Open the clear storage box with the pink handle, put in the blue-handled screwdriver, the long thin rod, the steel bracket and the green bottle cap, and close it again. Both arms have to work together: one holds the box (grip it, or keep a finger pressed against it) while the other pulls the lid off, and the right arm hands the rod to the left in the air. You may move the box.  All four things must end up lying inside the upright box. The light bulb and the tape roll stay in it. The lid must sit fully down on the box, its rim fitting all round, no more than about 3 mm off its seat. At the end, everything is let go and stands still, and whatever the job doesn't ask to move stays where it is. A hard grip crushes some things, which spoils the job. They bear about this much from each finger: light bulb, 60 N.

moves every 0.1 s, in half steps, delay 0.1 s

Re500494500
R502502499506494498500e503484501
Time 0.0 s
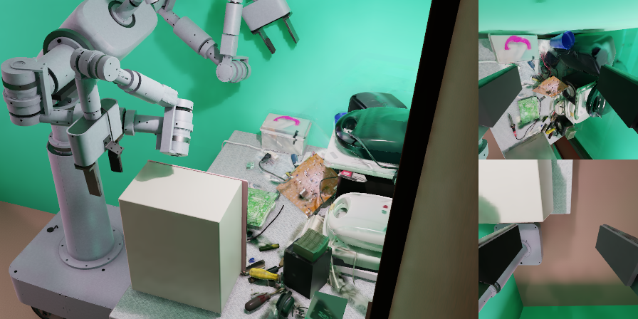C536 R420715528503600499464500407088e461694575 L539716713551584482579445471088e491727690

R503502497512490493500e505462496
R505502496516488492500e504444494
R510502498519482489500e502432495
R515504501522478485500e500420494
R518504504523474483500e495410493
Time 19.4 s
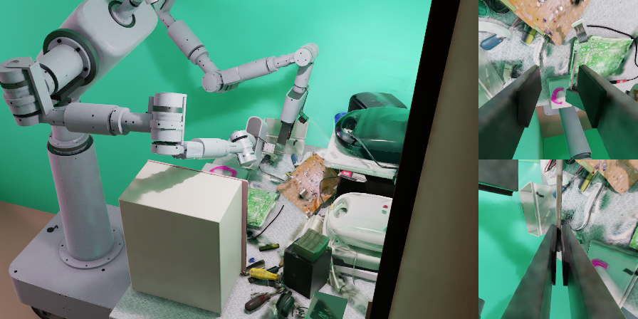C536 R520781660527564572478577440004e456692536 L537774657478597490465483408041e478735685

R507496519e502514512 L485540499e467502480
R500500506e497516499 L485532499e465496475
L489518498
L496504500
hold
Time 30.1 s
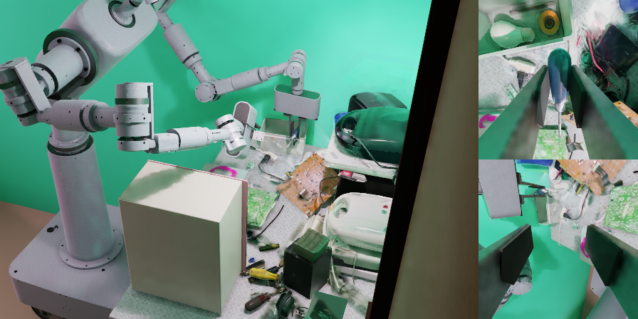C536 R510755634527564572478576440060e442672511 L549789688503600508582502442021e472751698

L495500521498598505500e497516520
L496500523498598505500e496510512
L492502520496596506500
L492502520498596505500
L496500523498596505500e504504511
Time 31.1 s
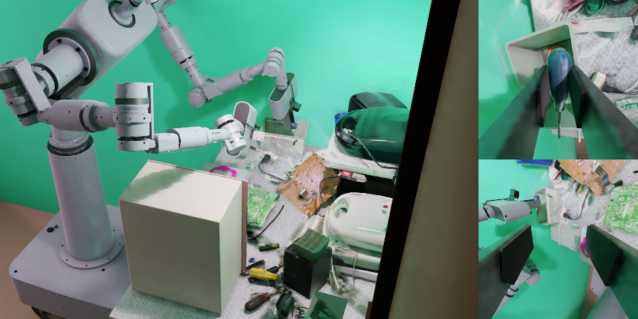C536 R510755634527564572478576440060e442672511 L546792709526594522460532414021e462766715

L507586525
L513574519
L511558517
L509542512e479500491
L506530511e480496482
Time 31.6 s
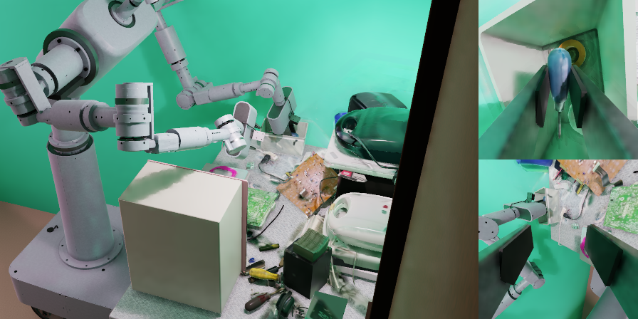C536 R510755634527564572478576440060e442672511 L549809714527593524460534415021e452770719

L499516503500500500514
L498506501502500499511
hold
hold
hold
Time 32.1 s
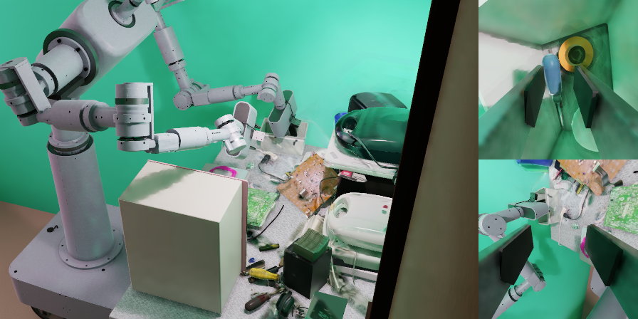C536 R510755634527564572478576440060e442672511 L549811714528593524460534415032e450770717

hold
hold
hold
L497484497
L491470493
L484438485
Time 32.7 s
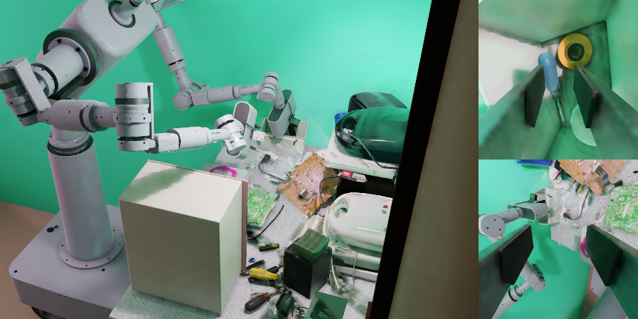C536 R510755634527564572478576440060e442672511 L548810713527593525460534415032e450770716

L476408477
L468414467494496502500
L457428459491490504500
L431462440483476511527
L410490425475466518527e477480455
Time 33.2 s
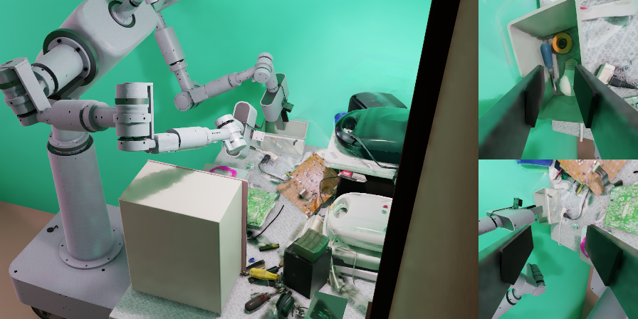C536 R510755634527564572478576440060e442672511 L538790705522595521465528411040e451765707

L403496419473466519511e470484464
L402496419475464518500
L415518433478470517500
L431536447481478513500e449502496
L462566472490488508500e459522528
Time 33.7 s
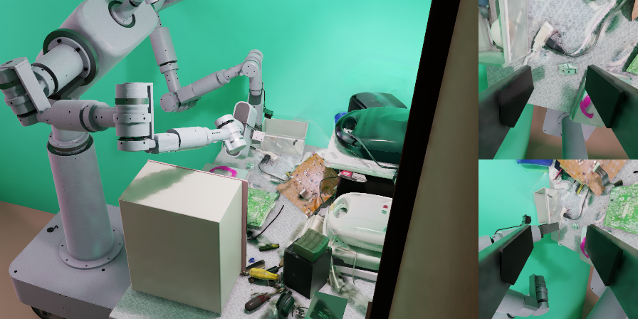C536 R510755634527564572478576440060e442672511 L514792685502600502493502400059e441760696

L489594493
L493574503
L493544503
L498520501
L500504500
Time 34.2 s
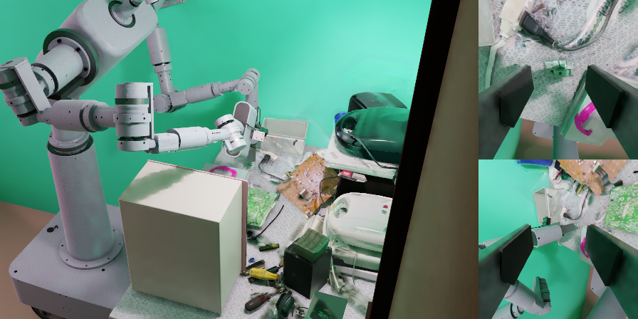C536 R510755634527564572478576440060e442672511 L511808683500600500496500400059e433764701

hold
hold
L500516500
L500530500
L498538501
L500544500500502500500
